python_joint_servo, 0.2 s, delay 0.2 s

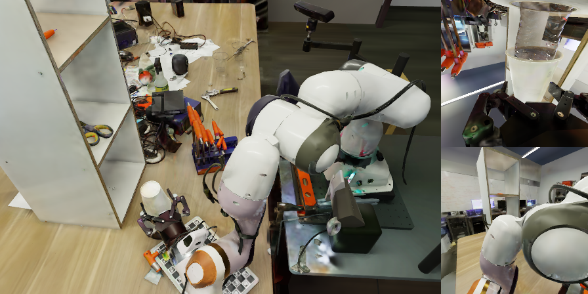R joints 40 71 3 -86 -96 72 150, 612 172 173, 60 -76 26, 80 60 -8, 81. Camera 356 726 943, 7 -71 -70, -100 -9 0
arm.servo_j([0.692, 1.242, 0.053, -1.495, -1.667, 1.252, 2.623])
arm.gripper.move(0.081)

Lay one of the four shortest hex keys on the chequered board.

arm.servo_j([0.741, 1.085, 0.088, -1.632, -1.617, 1.202, 2.599])
arm.gripper.move(0.082)
